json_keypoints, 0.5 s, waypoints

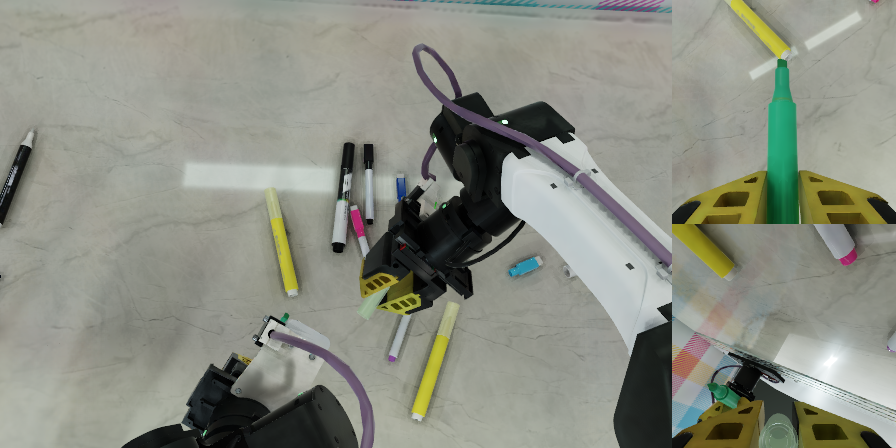R 321 -34 88, -41 65 -64, -44 -76 -48, 14. L 230 82 104, 58 1 -81, -39 -87 -29, 14. Camera 149 3 755, 35 1 -94, 4 -100 0
{"right": {"points": [371.0, -111.8, 164.9, 328.8, -21.5, 95.9, 313.8, -47.1, 79.9]}, "left": {"points": [160.0, 81.2, 201.1, 223.4, 67.4, 98.7, 236.9, 97.3, 108.7]}}

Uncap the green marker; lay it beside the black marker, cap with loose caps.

{"right": {"points": [362.9, -217.0, 188.4, 343.1, -151.5, 89.3, 327.6, -163.8, 86.3]}, "left": {"points": [282.0, 250.9, 187.1, 346.5, 236.3, 86.5, 352.2, 255.3, 89.3]}}
